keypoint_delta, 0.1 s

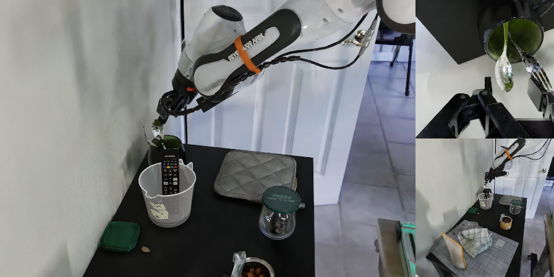R -103 600 976, -42 88 22, -59 -7 -81, 49. Camera 785, 0 57 82, 100 0 0

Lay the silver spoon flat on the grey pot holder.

R494503500493500494501500500
